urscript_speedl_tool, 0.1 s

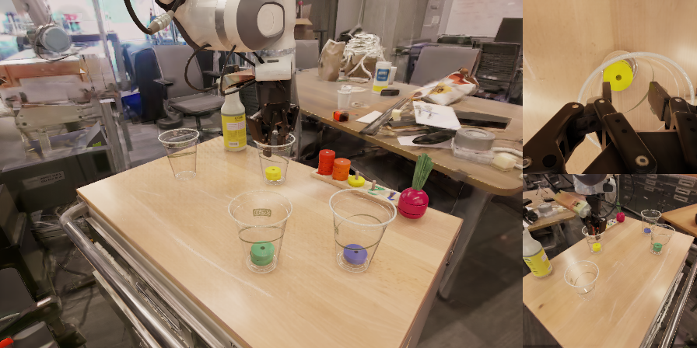R 24 273 628, 1 100 0, 75 -1 67, 42. Camera 355, -1 47 88, 100 2 0

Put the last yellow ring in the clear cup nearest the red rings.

speedl(in_tool([-0.002, 0.007, -0.130, -0.02, -0.01, 0.00]), a=5)
rq_move(133)
